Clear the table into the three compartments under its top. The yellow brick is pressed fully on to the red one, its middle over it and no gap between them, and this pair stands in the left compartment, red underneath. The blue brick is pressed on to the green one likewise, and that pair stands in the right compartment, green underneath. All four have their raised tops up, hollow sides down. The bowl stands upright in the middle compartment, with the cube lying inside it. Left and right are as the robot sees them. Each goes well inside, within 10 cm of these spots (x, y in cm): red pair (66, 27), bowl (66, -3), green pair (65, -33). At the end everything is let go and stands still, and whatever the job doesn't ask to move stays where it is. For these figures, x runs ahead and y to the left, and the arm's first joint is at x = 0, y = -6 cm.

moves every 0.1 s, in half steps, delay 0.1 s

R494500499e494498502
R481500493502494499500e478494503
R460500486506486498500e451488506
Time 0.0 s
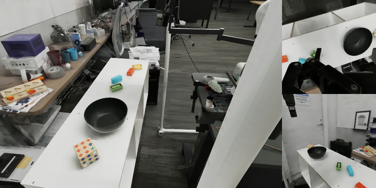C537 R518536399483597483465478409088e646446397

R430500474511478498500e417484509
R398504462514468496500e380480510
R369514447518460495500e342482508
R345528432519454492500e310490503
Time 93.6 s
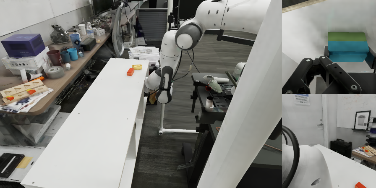C537 R488691483453585524456501410064e558549439

hold
hold
R501504497
R502504496
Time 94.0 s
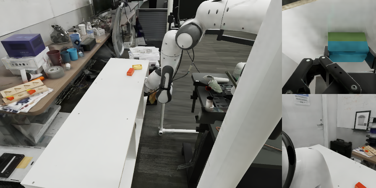C537 R487691483452585523457500410064e559549440

R502504496
R502504496
R502504496
R502502496500500500524
R502502496500500500524
R502502496500500500524
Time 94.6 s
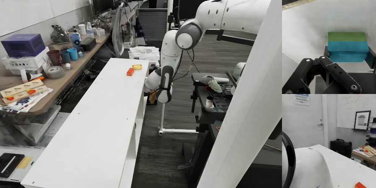C537 R487691483452585523457500410067e560549440

R501500497500500500518
R503478501501500502508
R506460501
R529448497499508498500
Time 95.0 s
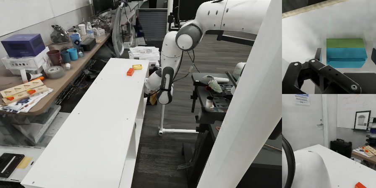C537 R489693482452585522457500410088e560550440

R554438491497516495500
R583440488492526488500
R603444485489536483500e467388490
R592448487492534484500e473400492
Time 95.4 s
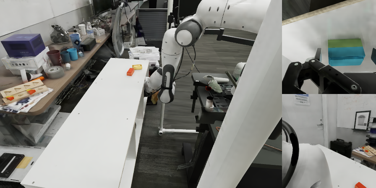C537 R494690481455586523452498412088e558545440

R595444485490534481500
R600440482488534474500
R592444483488528474500
R600430482485528467500
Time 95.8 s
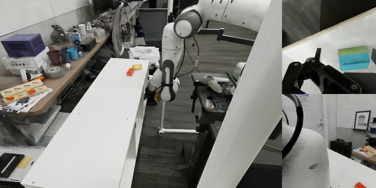C537 R505687480465591524439498421088e556535440

R608418479482528462500
R615402474479530457500
R618388472477530455500
R609372466477528458500
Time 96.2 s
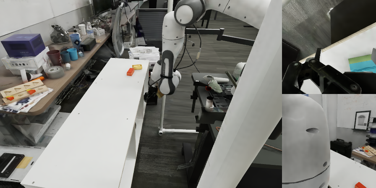C537 R516682478483597519432502427088e555522440

R603364463476526461500
R587352454478524467500
R568382462483520478500
R560378456482520481500
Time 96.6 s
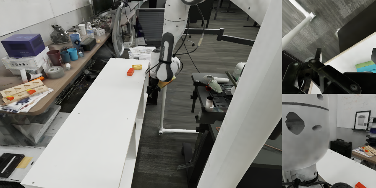C537 R526668475502600509427507432088e558503439

R550370448480520484500
R540356440476520485500
R528338434475520488500
R526368445480518492500
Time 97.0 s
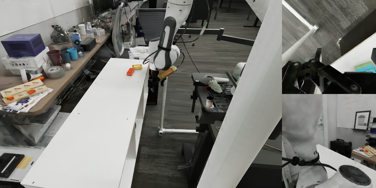C537 R529654471511599500424508435088e563489437

R526366442480516494500
R527368439478518493500
R523360437475520490500
R511358447473522492500
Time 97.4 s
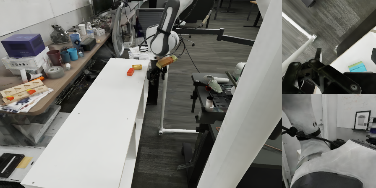C537 R529637465515598490421506439088e571475434

R499362458473524492500
R482380476473526492500
R466400492473530492500
R448426508476532492500
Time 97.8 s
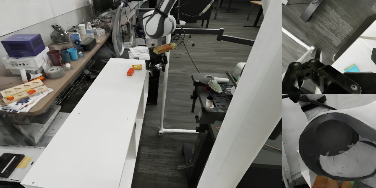C537 R527619462518596477417503445088e578467431

R438448519476534492500
R431468529478532493500
R425486535478532493500
R423498539478532493500
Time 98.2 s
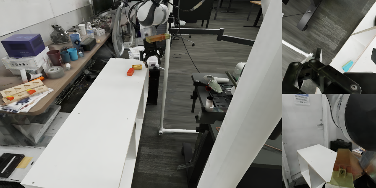C537 R518609467517593467411501455088e578469434

R421504540478532493500
R423504536478530493500
R427502534481528493500
R434500527482524495500
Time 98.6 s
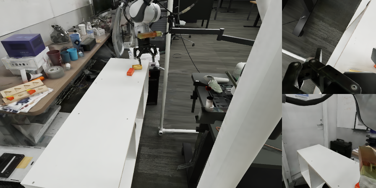C537 R509609474516589458406500465088e574478440

R441498520485522495500
R448496515486520497500
R451496513486518497500
R463494505489516498500
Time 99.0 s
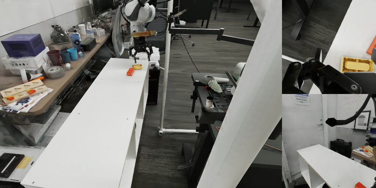C537 R502610479514587453404501472088e571486445

R466494503489514498500
R468492499490514499500
R468490499490514499500
R468490499490514499500
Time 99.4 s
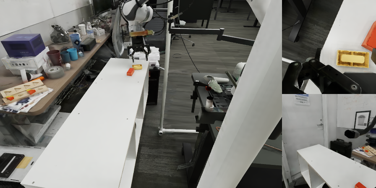C537 R499610482513586451403500474088e569492447

R473490496490514499500
R475492495490512499500
R477492494492512498500
R477490494492512498500
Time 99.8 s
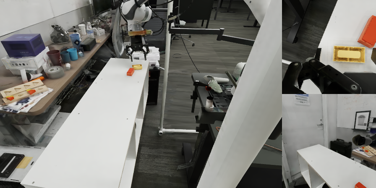C537 R497610484512585449403500477088e569495449

R474490493492512498500
R479490490492512498500
R482490488492510498500
R487490487493510500500
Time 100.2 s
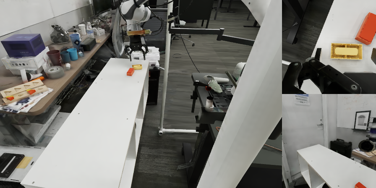C537 R495610485512585449402501478088e568497449

R487490487493510500500
R487488484493510500500
R487488484493508500500
R491490487494506499500
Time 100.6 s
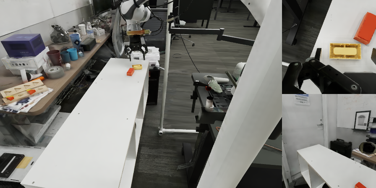C537 R494610484511584447402500480088e568498450

R494494492
R498498497
hold
hold
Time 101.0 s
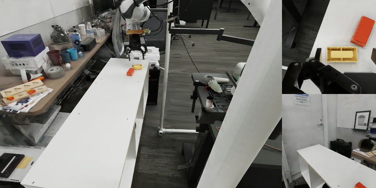C537 R493608483510583445402500482088e568498450

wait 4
R502510499
R502522499
R502532499
R502540499
R499540503
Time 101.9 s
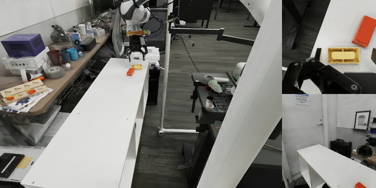C537 R494611482511583445402501482088e568500450

R496536505
R493532507
R491530511503500505500
R489524509504500507500
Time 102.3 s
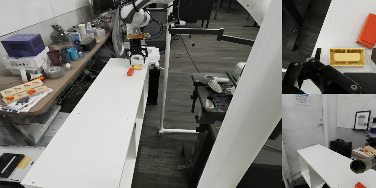C537 R495615482512582444402502482088e567502451

R489522509504500507500
R491522508504500507500
R491522508504500507500
R491522508503498505500
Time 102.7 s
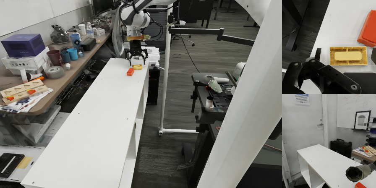C537 R495617482512582444402502483088e567504451

R491518508503498505500
R491514508503498505500
R493512507503498505500
R493508507503498505500
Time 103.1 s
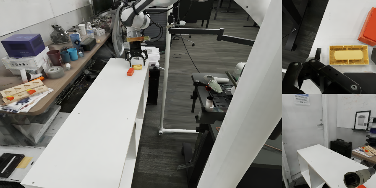C537 R495619482511582444401502483088e566505451

R493508507503498505500
R494506506503498505500
R496506505
R498504501
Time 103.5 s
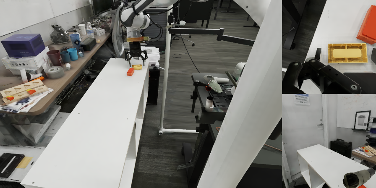C537 R494619483510583445402501483088e566505451

hold
hold
hold
hold
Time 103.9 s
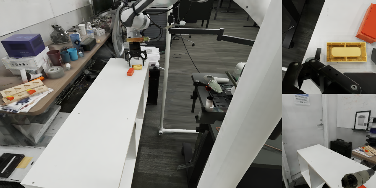C537 R494620483510583445402500482088e566505451

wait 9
R503496501500500500460
R503496501500500500460
R503496501500500500460
R502496499500500500460
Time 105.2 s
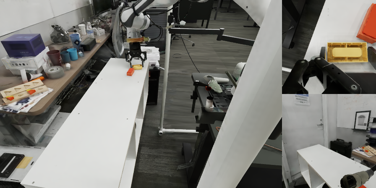C537 R494620483510583445402500482070e566505451

R502496499500500500460
R502498499500500500460
R500482500504500499460
R498466501508502502490
